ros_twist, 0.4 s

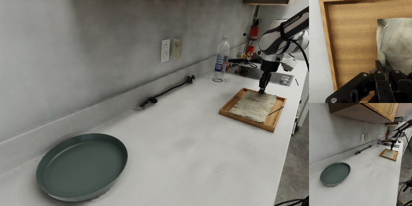R 511 -514 68, 0 -6 -100, 3 100 -6, 9. Camera 383 552 440, 55 -70 -45, -78 -63 3

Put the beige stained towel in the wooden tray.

twist: {linear: {x: 0.002, y: -0.055, z: -0.035}, angular: {x: -0.02, y: 0.01, z: 0.02}}
gripper: {position: 0.000}
